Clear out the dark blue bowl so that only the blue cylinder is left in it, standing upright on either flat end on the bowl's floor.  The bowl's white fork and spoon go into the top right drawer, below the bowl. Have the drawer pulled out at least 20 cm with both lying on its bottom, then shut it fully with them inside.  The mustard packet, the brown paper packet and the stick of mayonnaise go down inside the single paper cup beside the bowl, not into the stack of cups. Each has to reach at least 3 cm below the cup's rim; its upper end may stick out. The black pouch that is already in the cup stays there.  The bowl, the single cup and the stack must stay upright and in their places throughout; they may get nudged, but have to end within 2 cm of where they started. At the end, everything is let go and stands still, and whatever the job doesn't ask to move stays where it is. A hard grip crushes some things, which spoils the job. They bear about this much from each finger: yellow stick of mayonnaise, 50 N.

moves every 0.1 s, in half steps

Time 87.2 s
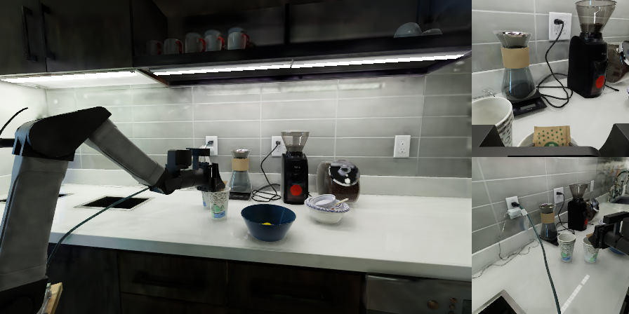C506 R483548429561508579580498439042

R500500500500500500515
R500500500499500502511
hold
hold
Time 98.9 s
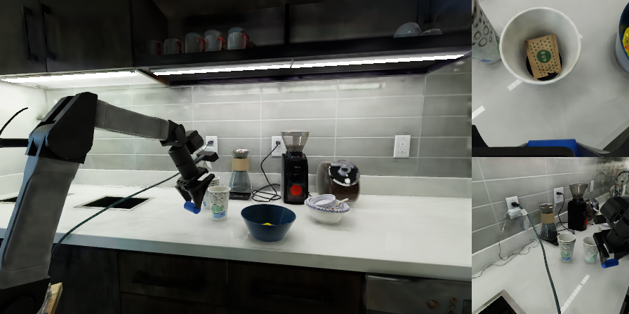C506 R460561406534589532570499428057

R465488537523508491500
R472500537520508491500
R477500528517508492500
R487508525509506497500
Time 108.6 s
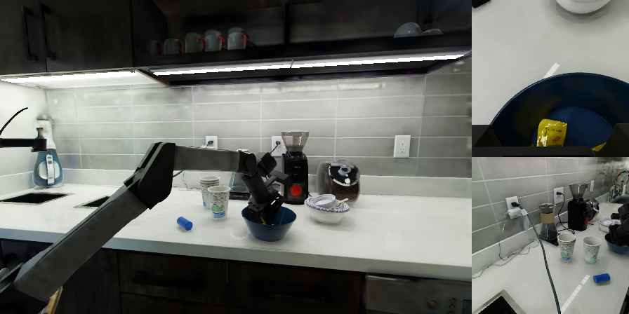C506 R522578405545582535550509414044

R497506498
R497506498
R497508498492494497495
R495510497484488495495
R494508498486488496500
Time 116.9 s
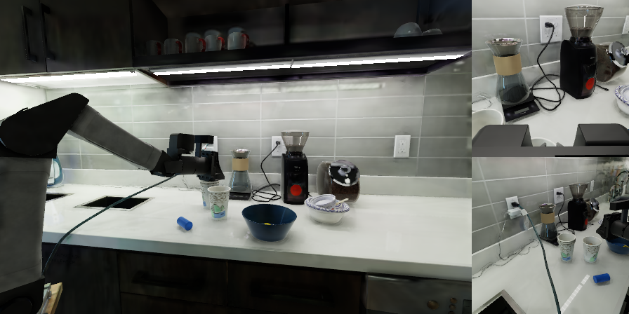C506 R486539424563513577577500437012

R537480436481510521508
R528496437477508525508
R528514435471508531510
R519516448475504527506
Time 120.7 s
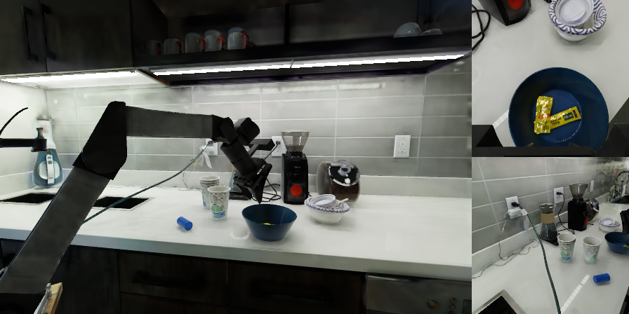C506 R515553395553576538560499420042

R535540549503490507500
R529542547502490508500
R528544549501488510500
R521534542502490508500
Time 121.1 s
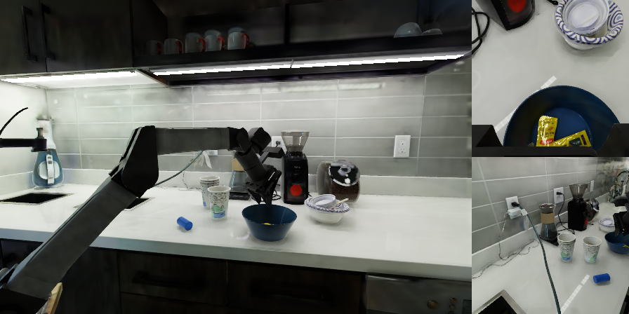C506 R522558401551576540562500422042

R503552525497492512500
R485566509494494517500
R486568507492494516500
R488566507493496515500
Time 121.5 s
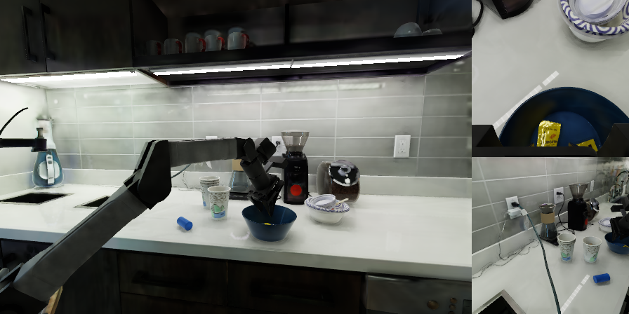C506 R524568404546580539563501423042

R488552507494496513500
R488540507496496509500
R490528508497496508500
R490518508501496506500
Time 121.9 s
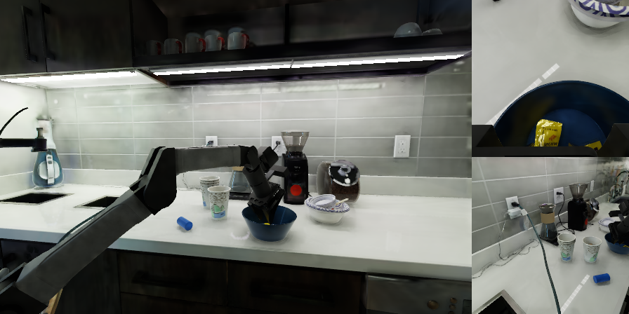C506 R523574404542583536564502423042

R490522508500496507500
R488526507500496507500
R490528505498498506500
R490532505497498508500
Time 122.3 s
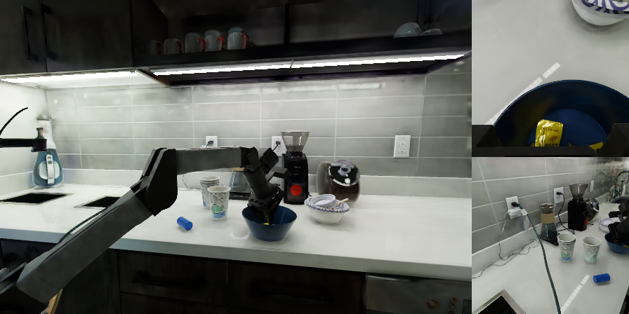C506 R523575404541583536564502423042

R490534505497498508500
R490536505497498508500
R490526505498498506500
R491518506
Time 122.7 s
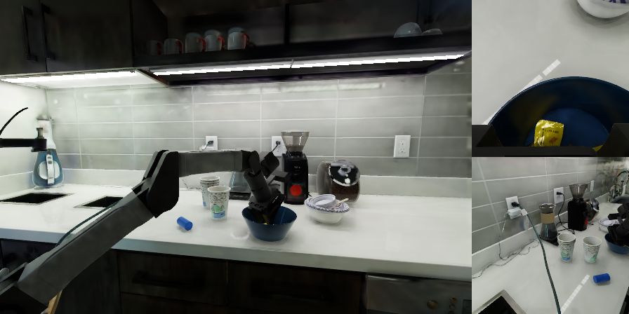C506 R523578404540584535564502423042

R491514506
R491516506
R491514506
R491514506
R491512506
R492510505
R493508503
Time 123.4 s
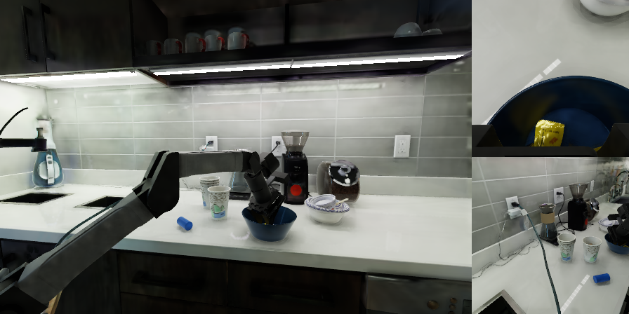C506 R523579404539585536564503423042

R496508500
R496508500
R496508500
R496508500
R496508500
R496508500
R496508500
R496508500
R497508498
R497508498
R496508500499500502495
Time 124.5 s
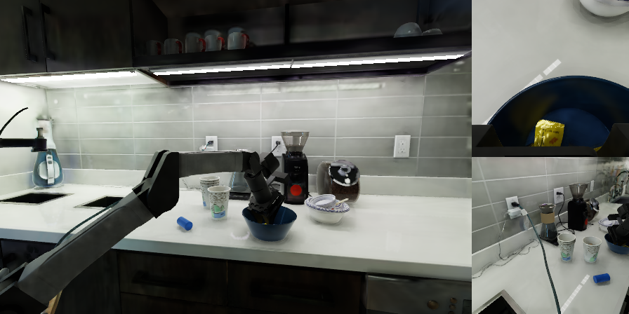C506 R523579404540585536564503423041

R496506500499498502495
R494508498498500503495
R495508497498500503495
R495508497498500503495
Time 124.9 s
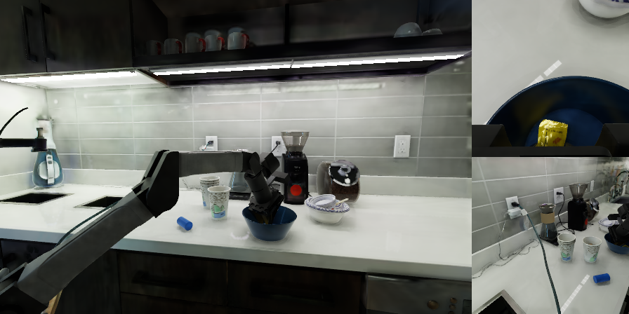C506 R523579404540584537564503423032

R495508497498500503495
R497508493496500502495
R497506493496500502495
R497506493496500502495
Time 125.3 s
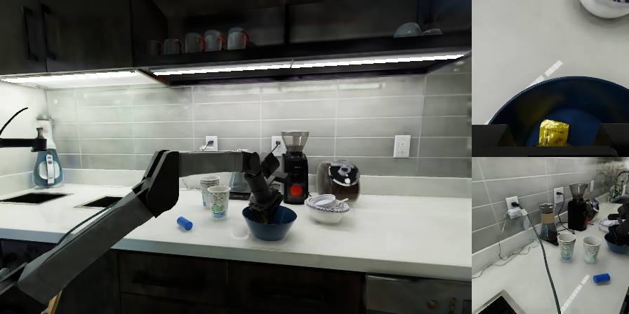C506 R523579405539584537564504424029

R497506493496500502508
R497508493
R496508495
R496508495
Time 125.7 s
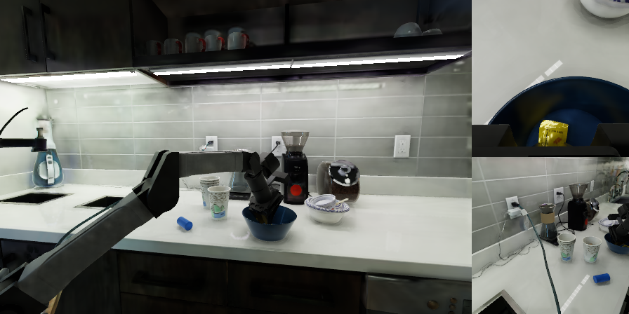C506 R523579405539584537564504424028

R496506495
R496506495
R496506495
R496506495
R496506495
R496506495
R496506495
R495506497
R497506498
R497506498
R497504498
R497504498
R498504499
R498504499
R498504499
R498504499
R498504499
R498504499
R498504499
R498504499
R498484499501500498500
R500464500503500495500
R500442500506500490500
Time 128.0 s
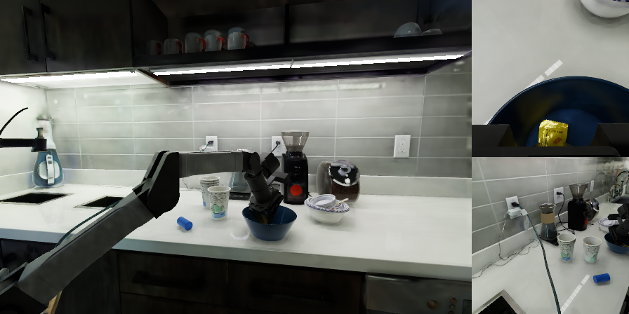C506 R523579404539584537564504424028

R500420500510500488500
R500378500515500481500
R505340503520500473500
R513342509522502469508
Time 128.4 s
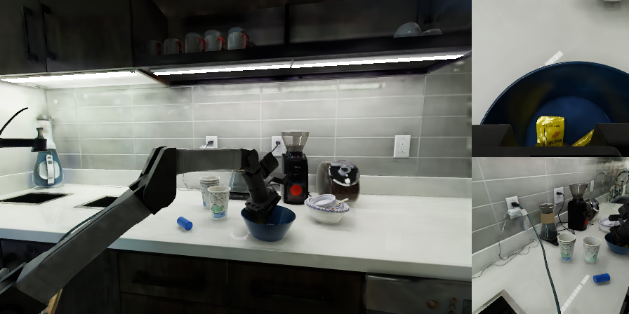C506 R518577401534588534565504424026

R526344519527502465500
R535354527528502463500
R533322531535500456495
R533330531534500458495
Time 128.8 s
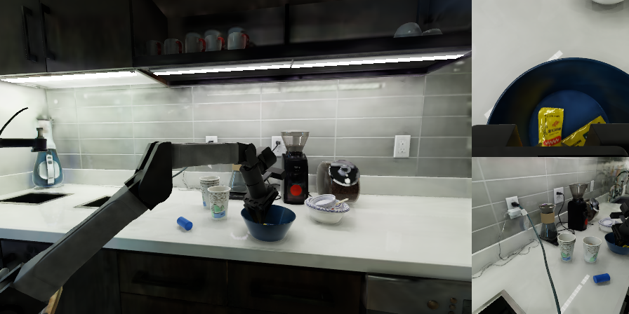C506 R517573400535588534565504424019

R534332532535500456495
R541340536535500456495
R542358534532502458495
R544368535530502460495
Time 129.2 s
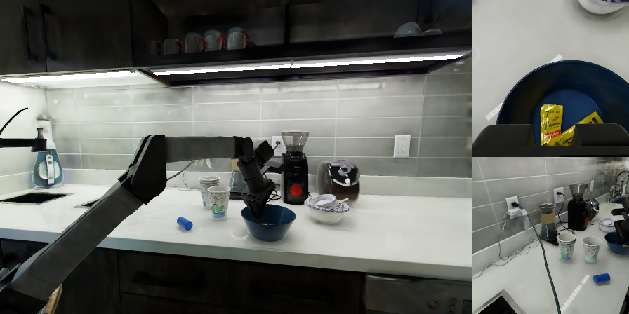C506 R516569399537586535565503424009

R537324535538500453495
R534328536536500454495
R530348531533500460500
R518354535536496459500
